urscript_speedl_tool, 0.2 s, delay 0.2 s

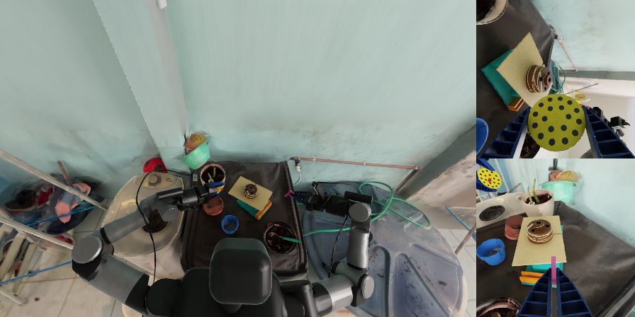R 286 815 489, -77 38 51, 55 0 83, 5. L -70 795 505, 77 36 53, 35 -93 13, 61. Camera 1063, 1 75 66, 100 -1 0

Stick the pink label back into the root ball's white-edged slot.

speedl(in_tool([0.000, 0.000, 0.000, 0.00, 0.00, 0.00]), a=5) # right
rq_move(255) # right
speedl(in_tool([-0.083, -0.018, 0.088, 0.13, -0.28, 0.74]), a=5) # left
rq_move(205) # left
